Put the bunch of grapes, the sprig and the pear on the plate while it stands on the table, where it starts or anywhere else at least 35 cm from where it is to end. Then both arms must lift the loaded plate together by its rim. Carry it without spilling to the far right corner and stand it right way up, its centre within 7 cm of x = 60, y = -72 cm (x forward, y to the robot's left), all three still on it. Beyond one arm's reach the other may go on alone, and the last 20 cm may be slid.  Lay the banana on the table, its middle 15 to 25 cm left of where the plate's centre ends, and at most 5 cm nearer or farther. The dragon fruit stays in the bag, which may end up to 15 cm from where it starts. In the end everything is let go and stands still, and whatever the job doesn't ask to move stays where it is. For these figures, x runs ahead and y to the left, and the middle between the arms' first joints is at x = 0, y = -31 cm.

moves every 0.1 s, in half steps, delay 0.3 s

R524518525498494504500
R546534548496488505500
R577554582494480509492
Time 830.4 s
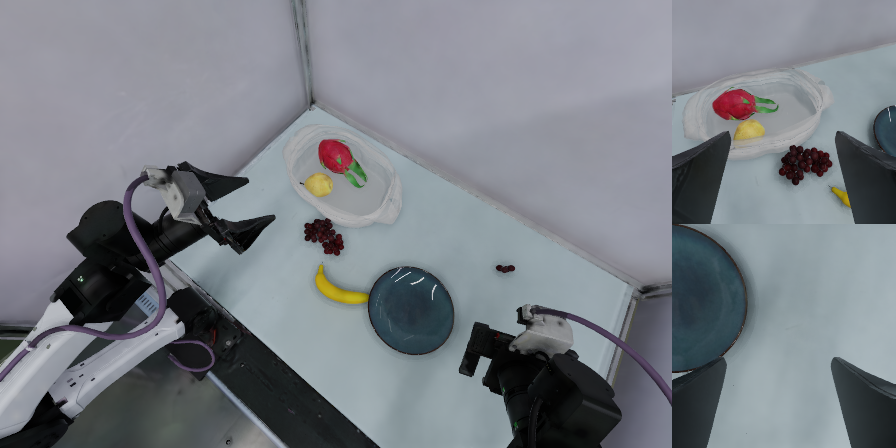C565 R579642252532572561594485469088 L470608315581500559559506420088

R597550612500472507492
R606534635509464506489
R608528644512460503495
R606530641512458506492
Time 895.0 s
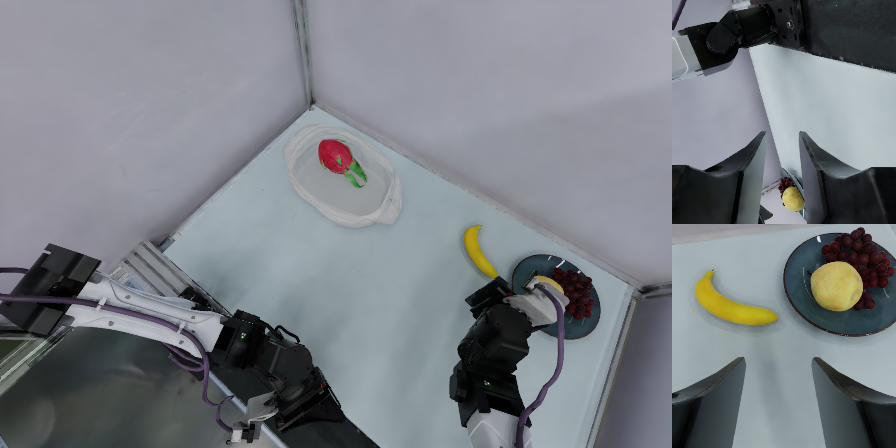C565 R594650278572534561566497425056 L504658223546550427473587542028

R499506498
R499506498
R498504501
R498504501
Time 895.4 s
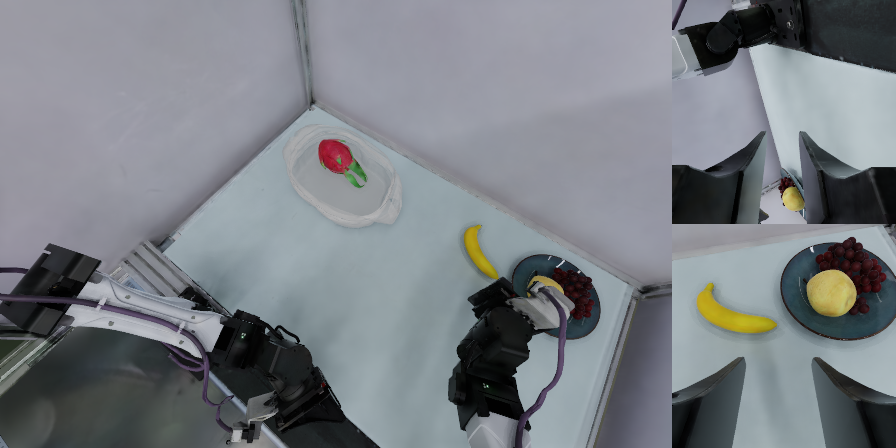C565 R595648277574530560564499423056 L504658223546550427473587542028

hold
hold
hold
hold
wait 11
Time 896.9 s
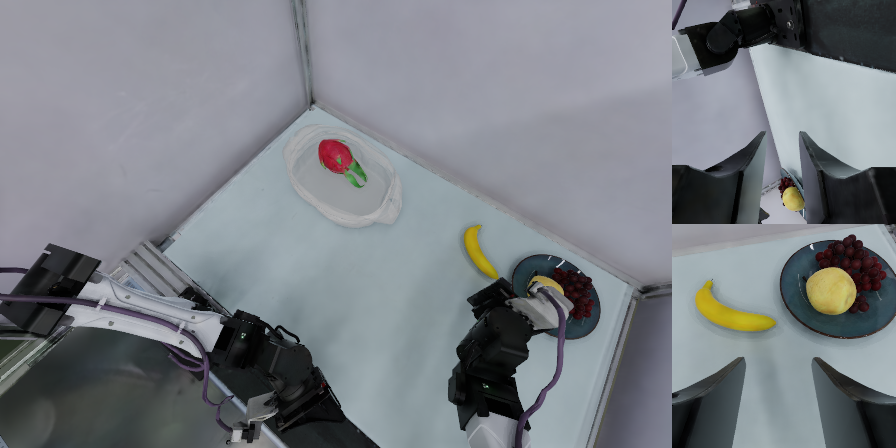C565 R595648277573531560564498423056 L504658223546550427473587542028

done
